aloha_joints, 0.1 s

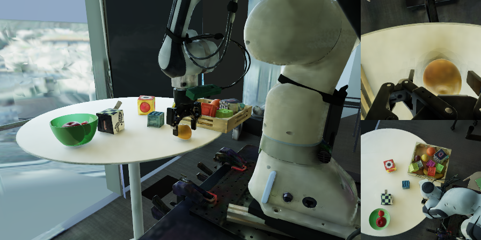R joints -21 10 0 -155 0 165 -9, 375 -143 26, 0 0 -100, 17 99 0, 85. Camera -82 476 325, 58 -75 -31, -79 -61 0
[-0.370, 0.181, 0.005, -2.712, -0.003, 2.877, -0.159, 0.97]

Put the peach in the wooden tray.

[-0.376, 0.196, 0.009, -2.701, 0.014, 2.878, -0.177, 0.97]
